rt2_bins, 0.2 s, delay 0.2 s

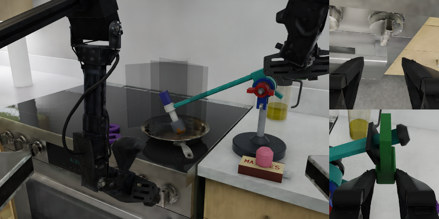R 409 -326 244, 82 -46 -35, -44 -89 14, 22. L 351 45 -69, 62 -49 -61, -51 -84 17, 44. Camera -290 7 397, 94 0 -33, 0 -100 0

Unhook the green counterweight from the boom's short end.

0 127 126 129 114 134 128 228 128 128 128 128 128 128 111
